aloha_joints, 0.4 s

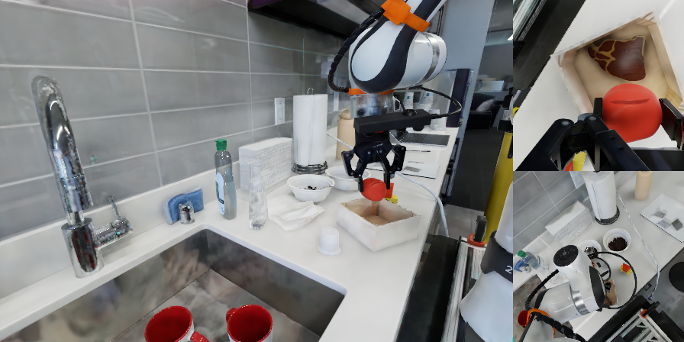R joints -20 -23 -7 -166 -10 137 33, 267 -145 117, -14 0 -99, 79 60 -11, 53. Camera 97 456 353, 65 -70 -31, -74 -67 -4
[-0.348, -0.398, -0.130, -2.900, -0.174, 2.383, 0.568, 0.63]

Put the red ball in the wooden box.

[-0.365, -0.370, -0.169, -2.910, -0.193, 2.432, 0.497, 0.16]
